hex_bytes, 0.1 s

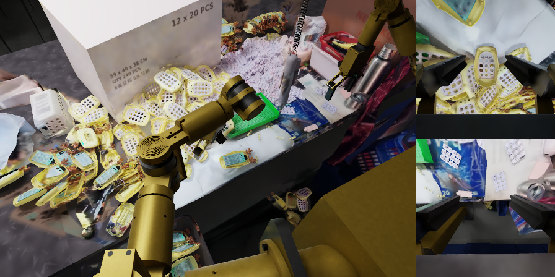R 512 792 775, -1 100 -3, 88 2 48, 91. L -15 865 567, -22 97 11, -57 -3 -82, 77. Camera 927, 0 81 58, 100 0 0

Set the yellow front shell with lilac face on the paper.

80080080080080080000080080380980080080025C
